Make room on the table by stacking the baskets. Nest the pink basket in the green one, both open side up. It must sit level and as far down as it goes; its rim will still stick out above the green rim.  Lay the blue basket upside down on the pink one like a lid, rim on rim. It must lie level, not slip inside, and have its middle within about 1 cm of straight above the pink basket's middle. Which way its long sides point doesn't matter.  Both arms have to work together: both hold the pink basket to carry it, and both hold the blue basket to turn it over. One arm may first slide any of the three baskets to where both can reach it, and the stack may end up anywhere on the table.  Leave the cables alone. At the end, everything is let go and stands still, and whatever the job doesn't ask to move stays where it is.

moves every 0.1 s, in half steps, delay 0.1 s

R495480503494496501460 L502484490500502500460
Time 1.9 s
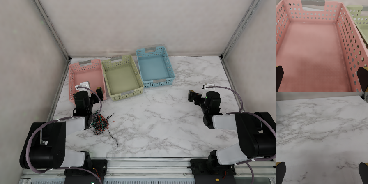C557 R591689376510543590599501489093 L430681374482537591598494521093

R490460507487494500460 L505468479498502501460
R481442516485490501466 L510458475496516505467
R475426531489490501486 L513454477494532510486
R468442530485488501493 L522468482485544514493
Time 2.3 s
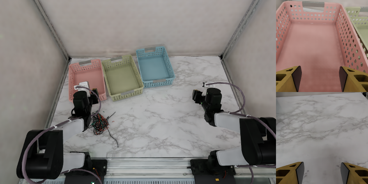C557 R590685377509548587599501490044 L430678372484538591598495519044

R460464523480488501500 L528476485481552516500
R452466525480488501500 L543468491484558517500
R448466531480488501500 L550462492487562518500
R448470538480490501500 L555464489487564518500
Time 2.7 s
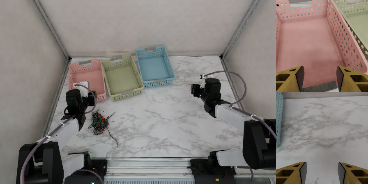C557 R585679382504554584600500495041 L432677369499547588600502500041

R448480538479490502500 L559464488487564518500
R447488536477492503500 L565466487488562515500
R447488536479494502500 L567470486488562515500
R446488539479494504500 L570476484488562515500
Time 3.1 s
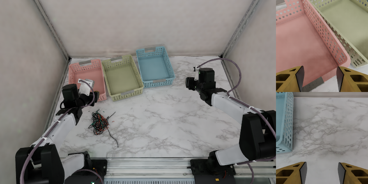C557 R576675388499562579600500501041 L439674368518555581596509473041

R445488537479494504500 L577484483485562514500
R447492536479494504500 L583492482482562514500
R449494536479494504500 L587496482482562514500
R451500532479494504500 L585496481482562514500
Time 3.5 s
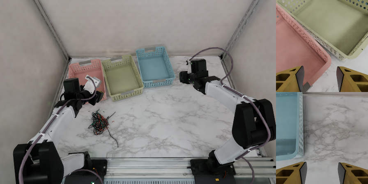C557 R568674396496568573600500506041 L447672367533564570585513449041

R450502530480494506500 L584498479482560514500
R454506524480494506500 L577498478484558513500
R458504519480494506500 L569500478485554510500
R469504514484496504500 L554500479488546506500
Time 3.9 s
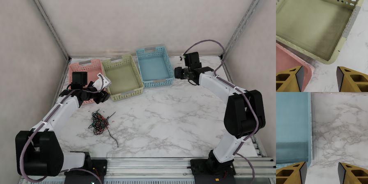C557 R562675401493574567600501510041 L458673366543572554568514428041

R475504508485496506500 L545500479487542505500
R479506507487496505500 L542498481488540504500
R479504507487496505500 L538496483490538503500
R480502508488496504500 L538496483490534503500
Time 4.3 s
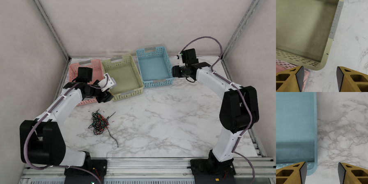C557 R559676403491578562599502512041 L463675365547578542554512417041

R480504506488496504500 L533498481489534501500
R482506505488496504500 L530500484488538502500
R483508502488494504500 L528504484488540502500
R486506503490494503500 L525502483488534499500
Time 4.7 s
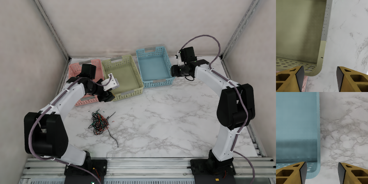C557 R557678404489581558599504513041 L465677365548582532542511410041

R488500502493496504500 L524496476492526497500
R490496503 L522490477493518495500
R491494505 L520486483495514494500
R491492505 L519484488496510493500
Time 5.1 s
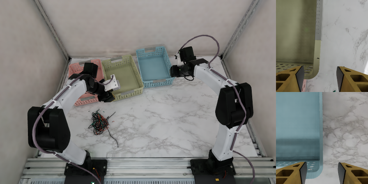C557 R557679404488583555599505514041 L466679364548584525534509406041

R492492506 L520484490495510491500
R493494504 L518488491496508493500
L512494492497506495500
L506500495
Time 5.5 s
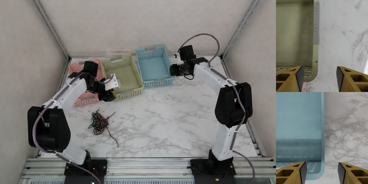C557 R556678404487583555599506515041 L468676364551583523531508405041

hold
hold
hold
hold
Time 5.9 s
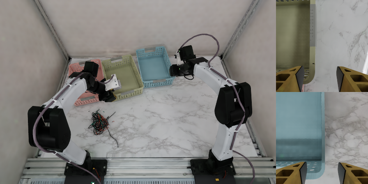C557 R556678404487583554599506515041 L469676363552582522529507405041

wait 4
R498504521 L505510513
R495512543504498500500 L514520527502498499500
R494528546 L516534530
R497540533 L515536533506496499500
R500534527 L510532533508494498500
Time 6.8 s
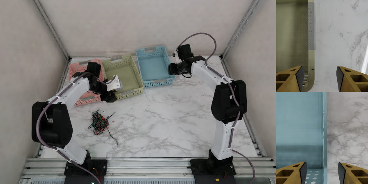C557 R554681409487583554599506515041 L470680365552583519528505404041

R499514525507500501500 L505524522506494499500
R501506524510500502500 L502530512
R501504520510498502500 L499532507
R503510519510500502500 L499534503
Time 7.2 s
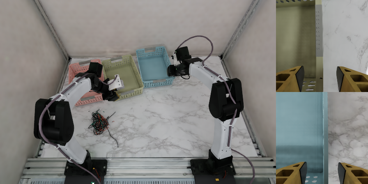C557 R554686410487584553599506515041 L471683368553582522528508404041

R503520514507500501500 L499534503
R505528509 L499532503
R506538504 L499532503
R509540500 L498532501
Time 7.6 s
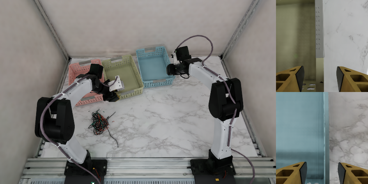C557 R553685412486582556599506516041 L472686368553582523528508404041

R508536498 L498526501
R508528498 L498520501
R508522498 L498516501
R508522498 L499516498
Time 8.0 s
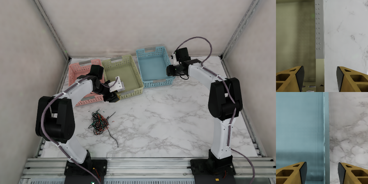C557 R553687412486582556599506516041 L472687369553582523528508404041

R508522498 L498516496498494501500
R507518496 L498516496498494501500
R504510500 L499512498
R503504501 L497506504
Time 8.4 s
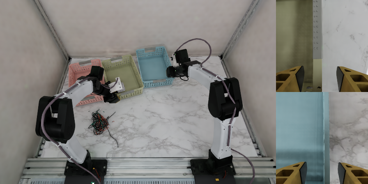C557 R553690412486582556599506516041 L472689368553582522529507405041

L496502505
L496502502
L496504500
L496502500
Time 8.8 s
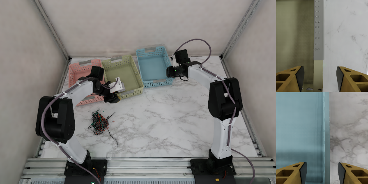C557 R553690412486582556599506516041 L472689368553581523530508405041

hold
hold
hold
hold
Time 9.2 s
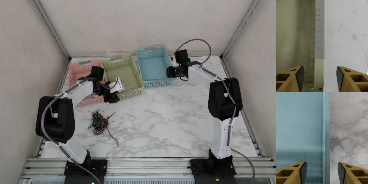C557 R553690412486582556599506516041 L472689369552582524531508405041

R502500499498500501460 L499500498498500501460
R502500499498500501460 L499500498498502501460
R502502499498500501483 L499500498499502498484
R495500498 L501500497500502500492
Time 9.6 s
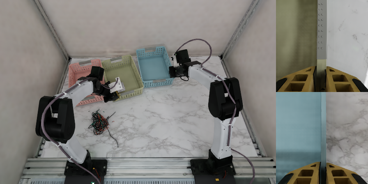C557 R554690412487582556599506515006 L471689369552582524531508405009

R494500496 L501500497500502500492
R495500498 L501500497500502500492
R495500498
R496500497
R512500485498492501496 L499500503500504500492
R530502471500486500496 L499500507500506500492
R550504452499478498496 L498500517500508500492
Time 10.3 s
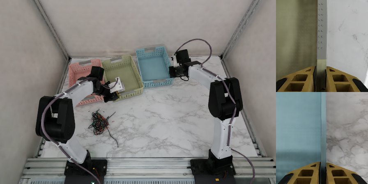C557 R554690412485581556598506517006 L471689369552582524531508405010

R571504437498474496496 L497498524500510500492
R581506431495474494496 L498500526500510500492
R585506429496472493496 L495500525500510500492
R581506427498470492496 L490500525500510500492
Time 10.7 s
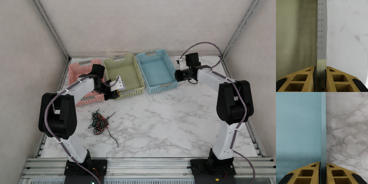C557 R562690405476580554595509529006 L472689371553582521526508404010

R577504427498468492496 L489500526500508500492
R573506424497466490496 L486500525500510500492
R571506419495464491496 L484500526500510500492
R568506413494464492496 L482500525500510500492
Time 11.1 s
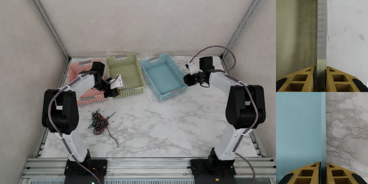C557 R574690398469580552590507543006 L472689374554582518521507403010

R563504404494460492496 L482500525500510500492
R554506396494456492496 L483500524500512500492
R541504400494458492496 L485500523500510500492
R520506391492452493496 L492500524500512500492
